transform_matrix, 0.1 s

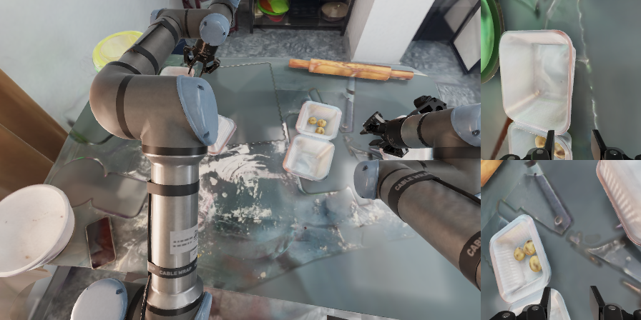R 552 -276 154, 47 27 -84, -48 -72 -50, 41. L 788 333 126, -12 49 -86, 6 -86 -50, 39. Camera 65 -25 781, 49 15 -86, 19 -98 -6
right matrix: 0.738 -0.481 0.473 0.552 -0.641 -0.719 0.268 -0.276 0.211 -0.501 -0.839 0.154; gripper: 0.041
left matrix: 0.991 0.064 -0.119 0.788 0.115 -0.865 0.489 0.333 -0.072 -0.499 -0.864 0.126; gripper: 0.039

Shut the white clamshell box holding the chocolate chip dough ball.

right matrix: 0.794 -0.199 0.574 0.507 -0.440 -0.840 0.317 -0.238 0.419 -0.504 -0.755 0.155; gripper: 0.040
left matrix: 0.991 0.064 -0.118 0.788 0.114 -0.864 0.490 0.333 -0.071 -0.499 -0.864 0.127
